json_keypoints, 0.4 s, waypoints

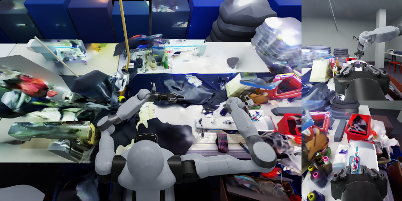R 378 -760 260, 3 -74 -67, -100 -8 5, 31. L 485 -265 345, -17 -98 7, -98 17 4, 19. Camera -144 -17 1298, 54 0 -84, -1 -100 0
{"right": {"points": [375.2, -670.6, 340.5, 403.6, -757.5, 258.7, 352.8, -761.6, 261.2]}, "left": {"points": [504.7, -146.9, 337.1, 465.3, -261.5, 346.0, 503.8, -268.2, 344.4]}}

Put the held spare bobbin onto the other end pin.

{"right": {"points": [378.1, -646.1, 402.7, 413.0, -732.7, 321.3, 351.7, -738.0, 324.0]}, "left": {"points": [504.8, -146.7, 337.1, 469.9, -262.2, 345.9, 499.3, -267.3, 344.7]}}
